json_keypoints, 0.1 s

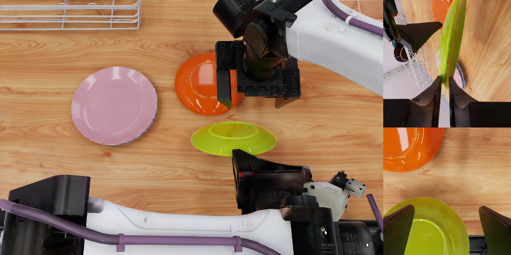R 271 -88 90, 18 -1 -98, 1 -100 1, 84. L 142 -57 151, 81 1 -58, -58 -3 -81, 6. Camera -8 14 698, 35 2 -94, 1 -100 -1
{"right": {"points": [249.7, -86.8, 208.6, 270.5, -36.1, 89.7, 271.2, -140.5, 91.2]}, "left": {"points": [44.4, -58.1, 221.5, 134.4, -57.9, 141.0, 149.4, -57.1, 162.0]}}

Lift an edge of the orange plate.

{"left": {"points": [66.7, -18.4, 258.9, 146.0, -27.6, 168.8, 159.6, -22.1, 182.4]}}
